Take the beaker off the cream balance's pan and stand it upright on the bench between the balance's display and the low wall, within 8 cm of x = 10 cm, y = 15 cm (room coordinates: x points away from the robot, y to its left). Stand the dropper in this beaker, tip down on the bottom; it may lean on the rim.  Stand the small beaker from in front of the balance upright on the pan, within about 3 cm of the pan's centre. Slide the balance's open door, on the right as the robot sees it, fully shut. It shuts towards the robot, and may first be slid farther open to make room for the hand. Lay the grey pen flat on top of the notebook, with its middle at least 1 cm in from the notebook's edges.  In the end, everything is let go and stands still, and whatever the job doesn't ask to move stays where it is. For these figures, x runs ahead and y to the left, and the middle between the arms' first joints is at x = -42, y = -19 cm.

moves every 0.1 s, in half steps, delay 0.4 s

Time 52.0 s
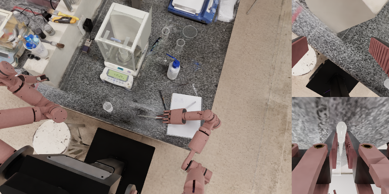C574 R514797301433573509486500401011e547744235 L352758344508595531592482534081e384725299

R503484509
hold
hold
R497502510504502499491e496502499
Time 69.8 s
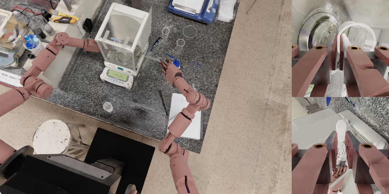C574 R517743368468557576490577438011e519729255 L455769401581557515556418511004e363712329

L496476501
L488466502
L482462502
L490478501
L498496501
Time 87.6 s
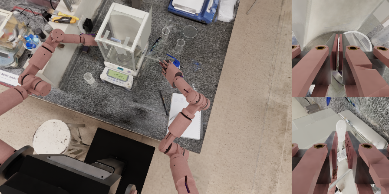C574 R517743368468557576490577438011e519729255 L451762412583551524549457424002e361711330

L504502501
L504502499e496506499
L504502499e496508499
L502506499
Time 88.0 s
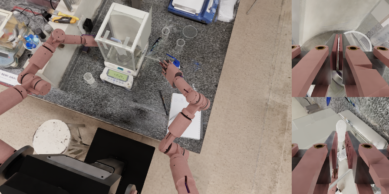C574 R517743368468557576490577438011e519729255 L453763411584550524548456424002e361710331

L503504501
L504502501501500497499
L504500501e499504498
L504504499
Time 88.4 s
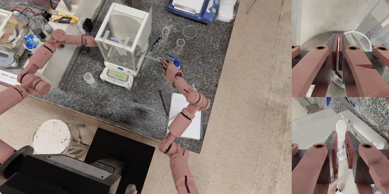C574 R517743368468557576490577438011e519729255 L454763411584550524547456423002e361709331

L502504499
L504504501
L503504501
L500502500e497504499
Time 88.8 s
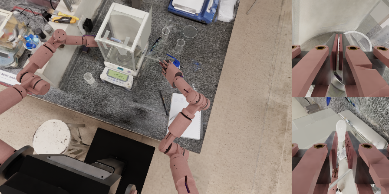C574 R517743368468557576490577438011e519729255 L455763411584548524547456423002e361708332

L500504500e497506499
L498508501
L500504500
L500504500
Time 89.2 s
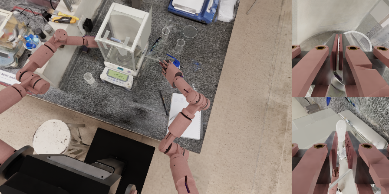C574 R517743368468557576490577438011e519729255 L455765410584549524547456423002e361706332

L499504503
L499504503
L501506502
L500504500
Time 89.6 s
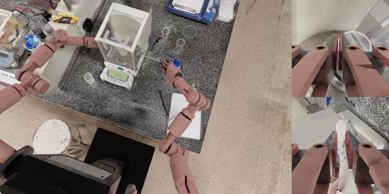C574 R517743368468557576490577438011e519729255 L455765410584548524547456423002e360706333

L500500500
hold
hold
hold
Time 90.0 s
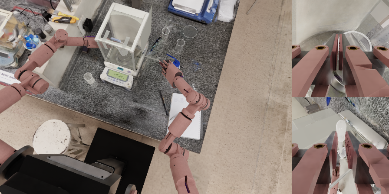C574 R517743368468557576490577438011e519729255 L456766411584548524547456423002e360705333

L500498500500500500514
L500494500500500500511
L499470503500500500520
L499444504500500500513e481554483
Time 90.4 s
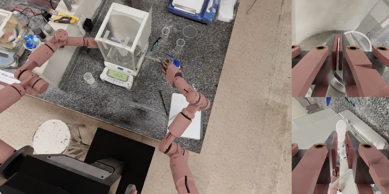C574 R517743368468557576490577438011e519729255 L456766410584548524547456423002e360704334

L501458504502498499508e481564481
L497492499e492530490
hold
hold
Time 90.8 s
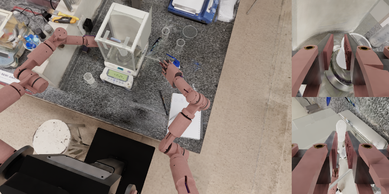C574 R517743368468557576490577438011e519729255 L455761411584549523547456423019e360704334

hold
hold
L498500501e499504498
L491502503499496503500e496512495
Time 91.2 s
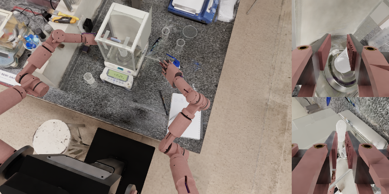C574 R517743368468557576490577438011e519729255 L455759411584549524547457423023e358711332

L482504509500492506500e490526491
L472506512501490510500e487532488
L467500514503488509500e485536486
L462492518505484509500e481542481
L459484517505480507500e480542479
L459476515505478502500e479542478
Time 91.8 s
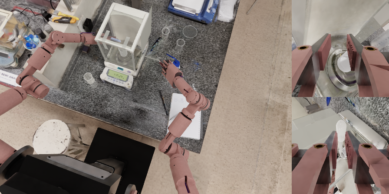C574 R517743368468557576490577438011e519729255 L452759413581551528552458426023e356715330

L460472512504478501500e479538478
L464468511506480498500e483532481
L472474506506484498500e486526484
L484486502504492499500e492514490
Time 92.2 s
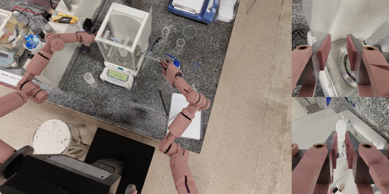C574 R517743368468557576490577438011e519729255 L443755417574554540564463433023e353723326

L494496500e497506497
hold
hold
hold
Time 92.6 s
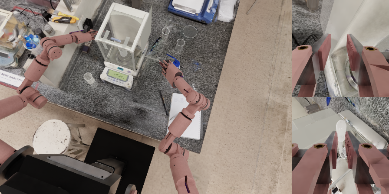C574 R517743368468557576490577438011e519729255 L437749419568552552572464441023e349729323

hold
L503500508e506494504
L511498526497498499500e514478516
L519496546496496495500e523458528
L519494559495494493500e527446533
L516490558495492493500e527440533
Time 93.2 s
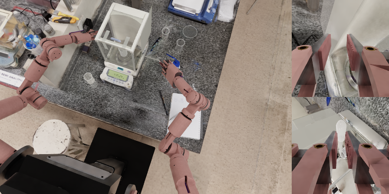C574 R517743368468557576490577438011e519729255 L437749419568551552572465441023e349729323

L509492550496492495500e522446526
L502496531e514464516
L502494512e506484506
L501496502
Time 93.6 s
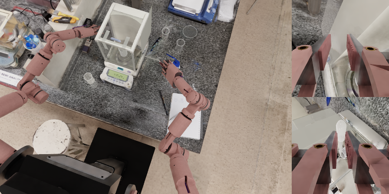C574 R517743368468557576490577438011e519729255 L441749429568550553573460444024e354721327

hold
hold
hold
L502500499
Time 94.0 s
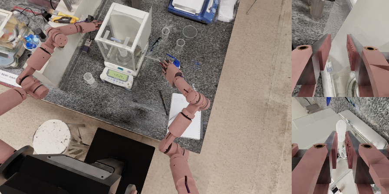C574 R517743368468557576490577438011e519729255 L442748434568550554573458447024e356714331

L504500499
L504500499
L504500499
L506500498
L506500498
L506500498
hold
L504500499
L504500499
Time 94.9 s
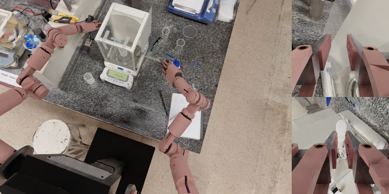C574 R517743368468557576490577438011e519729255 L442747434568550554574458447024e357714331

L506500498
L506500498
L506500498
L506500498
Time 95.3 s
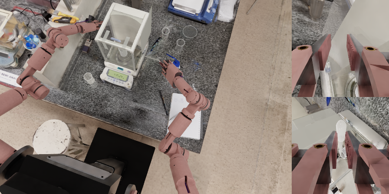C574 R517743368468557576490577438011e519729255 L443747434568550554574458447024e357714330

hold
L500500500
hold
hold
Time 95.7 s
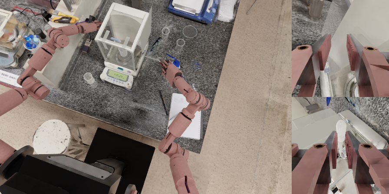C574 R517743368468557576490577438011e519729255 L443748434567550554574458447024e358714330

hold
L501500496
L500500489
L496502482
L491502475
L491502474
L489504474
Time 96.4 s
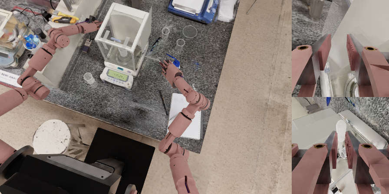C574 R517743368468557576490577438011e519729255 L443748433567550555574459447024e358715330

L491502474
L491502475
L491502475
L491502474
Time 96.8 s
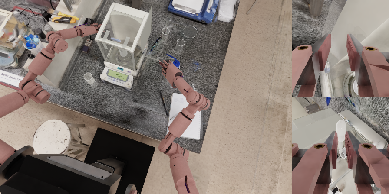C574 R517743368468557576490577438011e519729255 L442748429567550555574459447024e356721326

L491502474
L491502474
L491502474
L491502474
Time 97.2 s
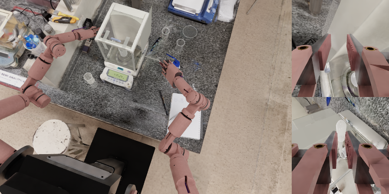C574 R517743368468557576490577438011e519729255 L440748423567550555574459447024e354727323

L492502477
L490502478
L491502475
L491502474
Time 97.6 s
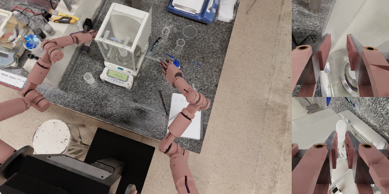C574 R517743368468557576490577438011e519729255 L438748418567550555574459447023e353732319

L491502474
L491502474
L489502474
L490502478
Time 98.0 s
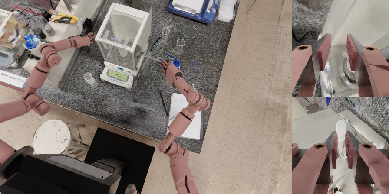C574 R517743368468557576490577438011e519729255 L436748412567550555574459447023e352735315

L492502477
L491502475
L491502474
L491502474
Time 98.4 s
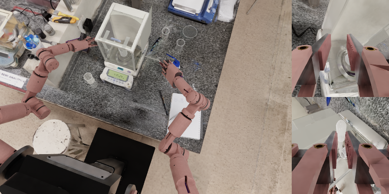C574 R517743368468557576490577438011e519729255 L434748407567550555574459447023e351739311

L489502476
L489502474
L492502477
L485488493
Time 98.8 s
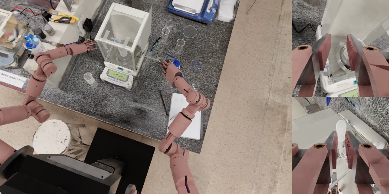C574 R517743368468557576490577438011e519729255 L432748402567550555574459447024e350742308

L477472506
L461454503
L446442498
L466464499
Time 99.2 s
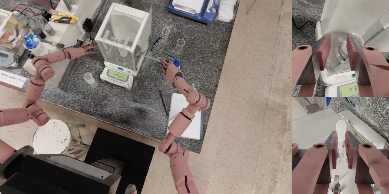C574 R517743368468557576490577438011e519729255 L430748397567550554574458447023e349744305

L492492501
hold
hold
R497502491e497508492
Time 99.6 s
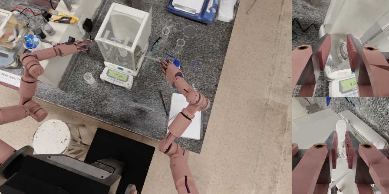C574 R517743368468557576490577438011e519729255 L422738396568550554574458447024e346742309

R490502465e492522477
R480504437e486538460
R474500420e481544447
R470502411e480544443
R469500420e480536450
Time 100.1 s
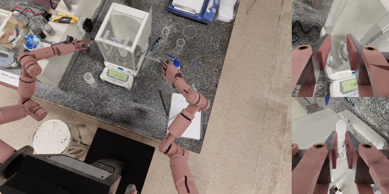C574 R516743366468557576490577437011e519730253 L421737397568550555574458447024e345742309

R479500448e486520467
R493500481e495508487
hold
hold
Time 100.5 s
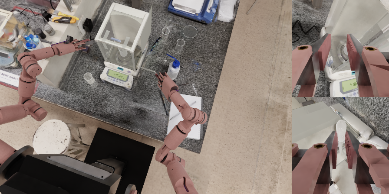C574 R510743349468557576490577437011e515738244 L421737397568550555574458447024e345742309

hold
hold
R491500505501498497491e498498501
R467496520506490492491e495494504
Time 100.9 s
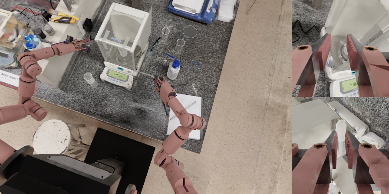C574 R508743345468557576490577437011e514740240 L421737397568550555574458447024e345742309

R434492536511480483491e491488510
R402490545515470476491e486484514
R369490551520462467491e483478517
R347492548527456456491e480476516
R330500535531452449491e481474517
R322502525535450443491e483472517
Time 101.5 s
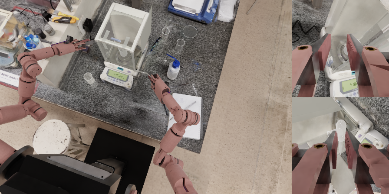C574 R498743350466556575504581442010e512739241 L421737397568550555574458447024e345742309

R328512512539450437491e483472519
R335518497543450436491e484474516
R350528485545452435491e488474513
R374530481544456438491e489476512
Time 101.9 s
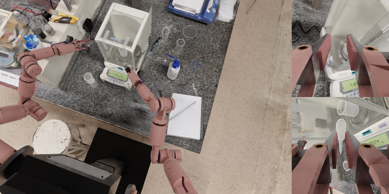C574 R465742360459553574549581469010e509734245 L421737397568550555574458447024e345742309

R397530479542460445491e491478512
R422528479536466453491e494484508
R447524483526474465491e496488508
R473512490514486480491e498492505
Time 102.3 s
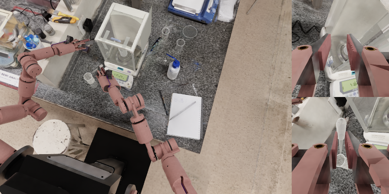C574 R431746359457549576586549517010e506728248 L421737397568550555574458447024e345742309

R492504494506496494491e498498501
R497500499
hold
hold
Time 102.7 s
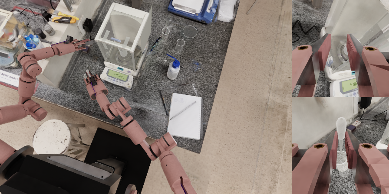C574 R416752356454545577588513545010e504725250 L421737397568550555574458447024e345742309

hold
R499512503
R497524503
R496528501
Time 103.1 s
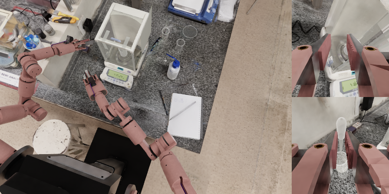C574 R415751356454543577588510547010e504725250 L421737397568550555574458447024e345742309

R496528501
R494528502
R496528501
R496528501e498492507
R498518501e501490508
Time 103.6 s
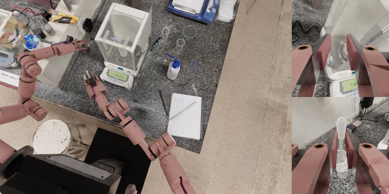C574 R415756356454543577588510547010e504725249 L421737397568550555574458447024e345742309

R499518503
R495524504
R496528501
R496528501
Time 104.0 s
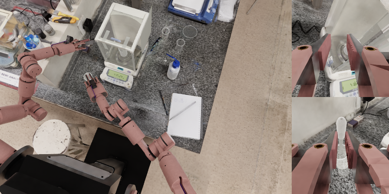C574 R414762356454544577588511546010e503724249 L421737397568550555574458447024e345742309

R494526502
R494526502
R494528500
R498518501
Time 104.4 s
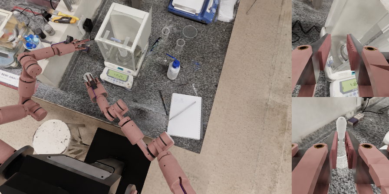C574 R413767357454544577588510547010e501723250 L421737397568550555574458447024e345742309

R500506500497500499521
R500500500500500500521
R500498500500500500517
hold
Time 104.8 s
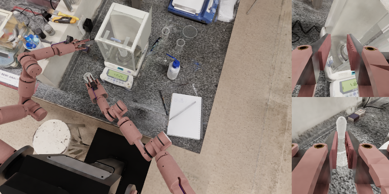C574 R412773357454544577588510547010e499721250 L421737397568550555574458447024e345742309

hold
hold
hold
R505480490
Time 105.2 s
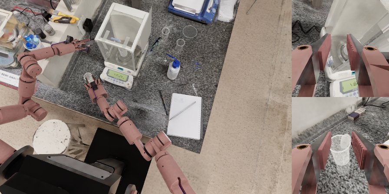C574 R412773357454544577588511546030e499721250 L421737397568550555574458447024e345742309

R512460479
R519432464
R533426450
R518456468
R504490492e515502505
Re509496507
